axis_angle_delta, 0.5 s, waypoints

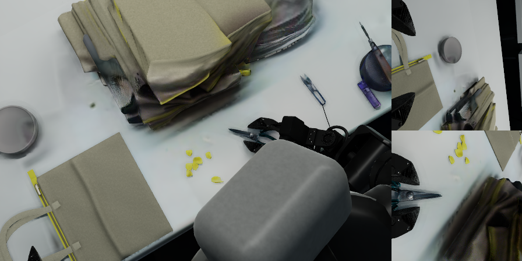R 239 -156 11, 53 49 -69, 68 -73 0, 37. L 270 439 213, 75 -33 -58, -39 -92 2, 92. Camera 160 56 1106, 14 -8 -99, -50 -87 0

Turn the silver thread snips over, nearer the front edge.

right position: -0.1 -1.1 2.5; rotation: -0.12 0.45 -0.88 0.8; gripper: 3.8
